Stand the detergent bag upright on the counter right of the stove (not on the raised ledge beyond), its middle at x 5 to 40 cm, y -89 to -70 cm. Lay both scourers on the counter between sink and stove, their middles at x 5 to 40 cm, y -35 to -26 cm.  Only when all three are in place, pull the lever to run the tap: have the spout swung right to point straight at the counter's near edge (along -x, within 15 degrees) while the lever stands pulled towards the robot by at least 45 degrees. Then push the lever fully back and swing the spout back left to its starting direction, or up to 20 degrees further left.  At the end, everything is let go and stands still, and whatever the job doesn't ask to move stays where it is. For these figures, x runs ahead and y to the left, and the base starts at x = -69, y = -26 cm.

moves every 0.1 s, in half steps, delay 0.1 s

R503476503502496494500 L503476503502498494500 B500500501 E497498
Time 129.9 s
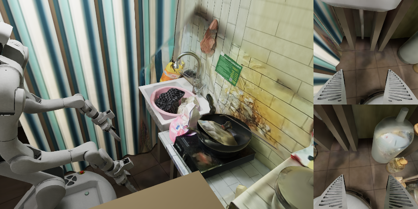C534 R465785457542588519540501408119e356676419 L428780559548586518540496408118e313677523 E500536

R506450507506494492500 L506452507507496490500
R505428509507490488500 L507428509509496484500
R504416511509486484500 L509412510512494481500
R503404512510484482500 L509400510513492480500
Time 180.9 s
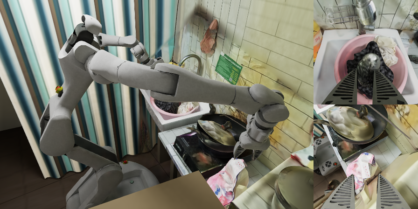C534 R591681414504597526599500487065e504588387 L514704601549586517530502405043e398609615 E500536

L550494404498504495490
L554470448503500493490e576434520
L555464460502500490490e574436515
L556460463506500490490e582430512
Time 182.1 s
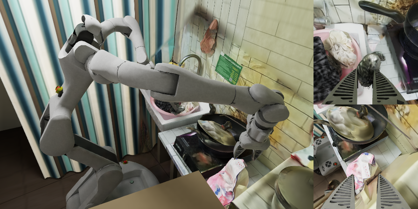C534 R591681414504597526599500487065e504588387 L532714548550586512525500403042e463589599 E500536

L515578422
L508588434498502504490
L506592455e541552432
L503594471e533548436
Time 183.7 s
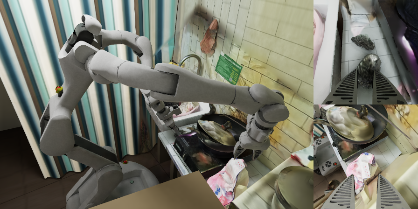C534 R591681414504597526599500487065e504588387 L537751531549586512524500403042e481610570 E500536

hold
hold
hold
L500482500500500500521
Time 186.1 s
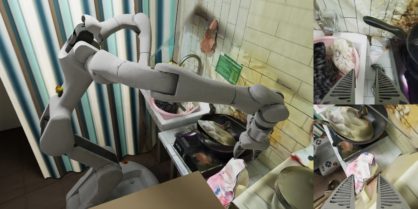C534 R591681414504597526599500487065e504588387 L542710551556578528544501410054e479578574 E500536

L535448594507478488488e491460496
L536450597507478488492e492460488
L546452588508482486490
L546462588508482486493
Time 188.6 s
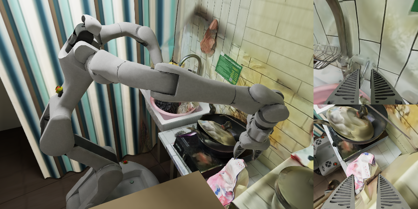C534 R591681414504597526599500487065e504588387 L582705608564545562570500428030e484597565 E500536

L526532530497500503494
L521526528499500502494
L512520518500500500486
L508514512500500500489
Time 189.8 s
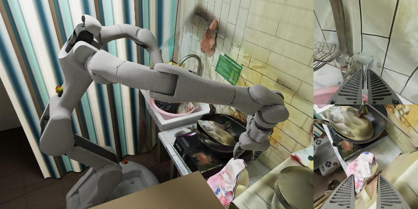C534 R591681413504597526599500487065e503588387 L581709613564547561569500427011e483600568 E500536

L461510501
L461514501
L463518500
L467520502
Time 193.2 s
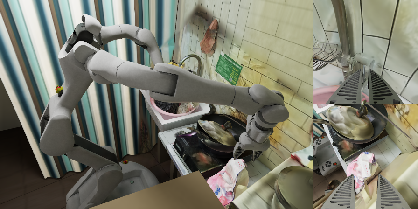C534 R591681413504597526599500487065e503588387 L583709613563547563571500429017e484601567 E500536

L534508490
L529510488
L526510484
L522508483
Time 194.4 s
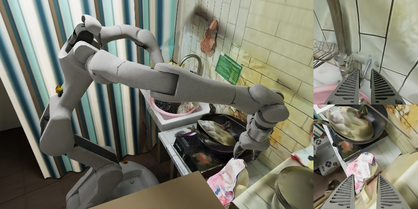C534 R591681413504597526599500487065e504588387 L581708610562548562571501429031e484599567 E500536

L475466462
L491478475
L505488487
L507494494
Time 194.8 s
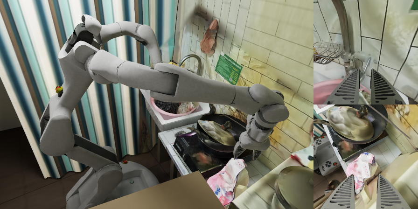C534 R591681413504597526599500487065e504588387 L576704605562548562571500429031e484594566 E500536

L507494494
L507494494
L504498495
L502500494
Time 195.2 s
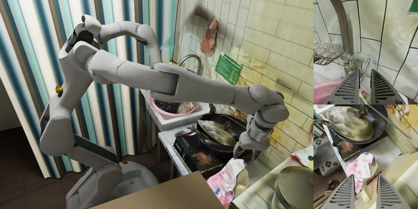C534 R591681413504597526599500487065e504588387 L577703605563547562570500429031e484593566 E500536

L502500496
hold
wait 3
L483486484499504502500
L463472468498510504500
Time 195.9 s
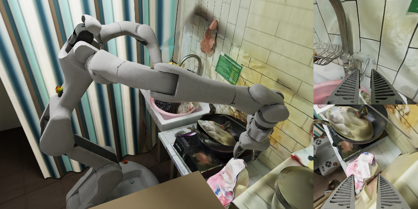C534 R591681413504597526599500487065e504588387 L576703604563548561569500428031e483592567 E500536

L448454464498512504494
L440444461497514503494
L438438477496516505495e474406517
L440434499496518505500e461400527
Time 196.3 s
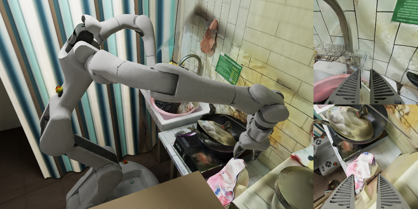C534 R591681413504597526599500487065e504588387 L563695594568552551560501420025e479577571 E500536

L444428516497518503500
L448430522497518503500
L457450530497512503500
L468468537
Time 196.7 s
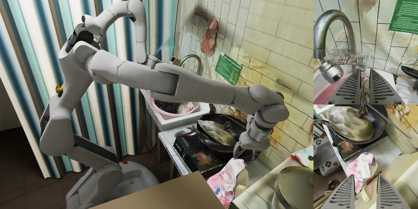C534 R591681413504597526599500487065e504588387 L552683598573555541549500413024e470562578 E500536

L475486540e462486545
L477496540e465498548
L470502546
L472500543
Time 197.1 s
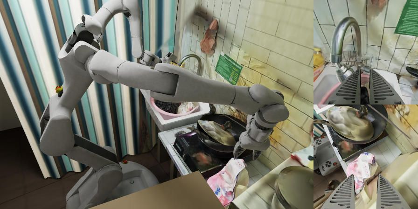C534 R591681413504597526599500487065e504588387 L548681605573555541549500413024e463559586 E500536

L475500540
L473504550e409526597
L474504558e404528586
L477504557
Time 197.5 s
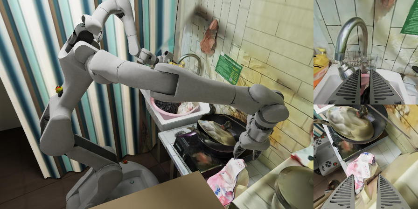C534 R591681413504597526599500487065e504588387 L544681612574555540547500412024e451562600 E500536

L482502555
L484502554e416528548
L487502553e419528540
L489502554499498502500
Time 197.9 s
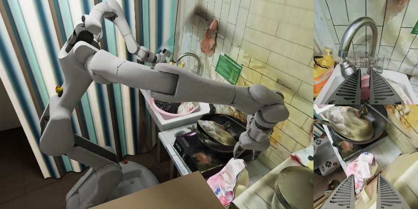C534 R591681413504597526599500487065e504588387 L541681621573555540548500412024e436567610 E500536

L493502549498498504500
L496500546498498504500e451512515
L497500540498498504500e450518516
L495502535
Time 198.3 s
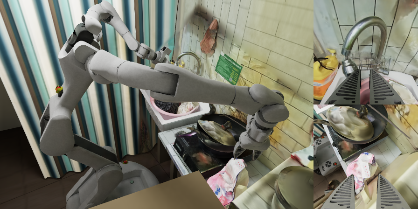C534 R591681413504597526599500487065e504588387 L541681629572557540548500412024e426569613 E500536

L495502522
L495502511e486506503
L496504505e488506504
L496504505
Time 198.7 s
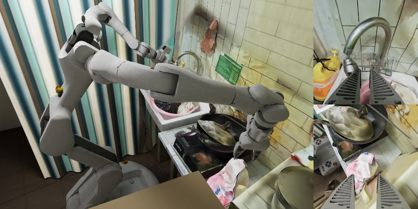C534 R591681413504597526599500487065e504588387 L541681632572557540548500412024e422571615 E500536

L496504505
L496502505
L497502503
L497502503
hold
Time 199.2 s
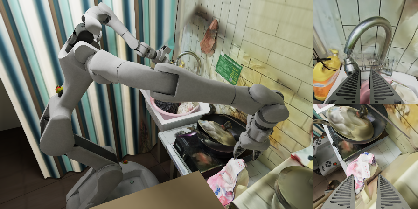C534 R591681413504597526599500487065e504588387 L540681633571557540549500413024e422572615 E500536

L496502488499500502500
L495500474
L493502449497500503500e484522508
L489504433e484528508
L473524422494500509500
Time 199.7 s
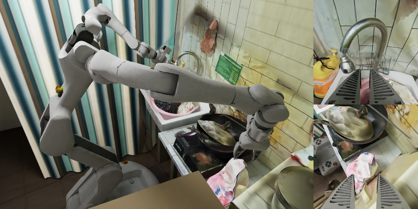C534 R591681413504597526599500487065e504588387 L539680627571558541549501413024e421573615 E500536

L476520415494502510500
L484512422494502509500e517506500
L486512434495500507500e517510500
L484518461496500505500
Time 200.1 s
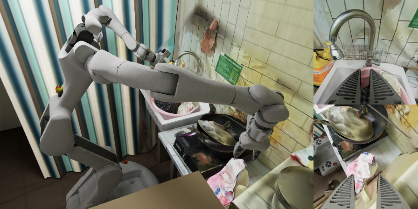C534 R591681413504597526599500487065e504588387 L536683612567563539549501413024e423574615 E500536

L494510483
L502500496
L502500496
L502498496
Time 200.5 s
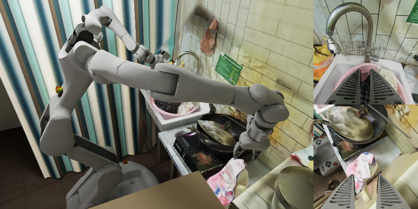C534 R591681413504597526599500487065e504588387 L534685609566565538549501413024e424575616 E500536

L502498496
hold
hold
hold
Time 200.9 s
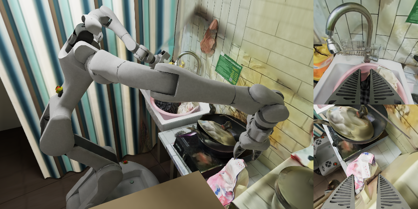C534 R591681413504597526599500487065e504588387 L534684609566565538549501413024e424575616 E500536

hold
hold
hold
hold
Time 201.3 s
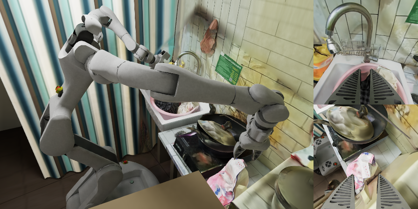C534 R591681413504597526599500487065e504588387 L534684609566565538549500413024e424575616 E500536

hold
hold
hold
hold
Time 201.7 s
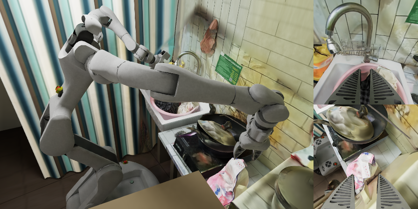C534 R591681413504597526599500487065e504588387 L534684609566565538549500413024e424575616 E500536

done
